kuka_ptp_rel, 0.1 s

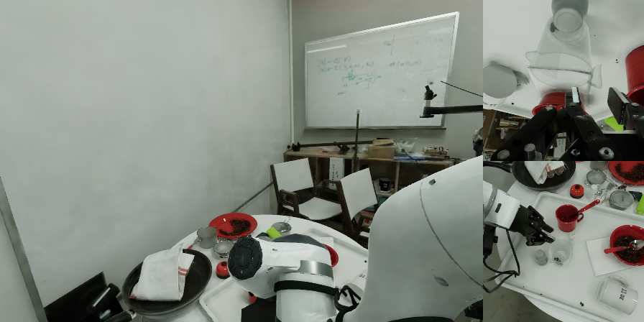R joints 62 75 -49 -95 18 136 95, 615 64 134, 5 -65 -76, 98 19 -10, 32. Camera 396 561 647, 55 -80 -24, -83 -55 -6

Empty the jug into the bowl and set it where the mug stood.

PTP_REL {A1 -0.62, A2 0.58, A3 0.49, A4 0.18, A5 0.26, A6 0.82, A7 -0.11}
